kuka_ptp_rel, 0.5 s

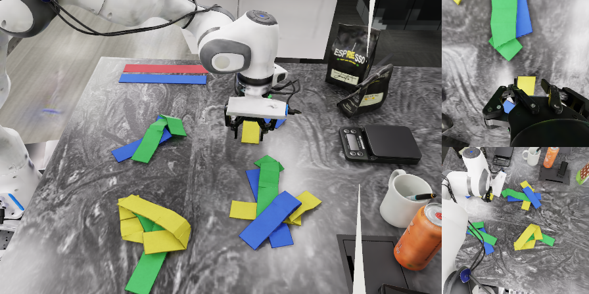R joints -2 25 0 -97 0 121 -79, 661 -29 17, -2 0 -100, -97 25 2, 67. Camera 472 -766 711, 11 71 -70, 99 -14 1

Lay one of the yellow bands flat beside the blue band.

PTP_REL {A1 0.00, A2 0.02, A3 0.00, A4 -0.29, A5 0.00, A6 0.29, A7 0.00}
GRIP(67.2)
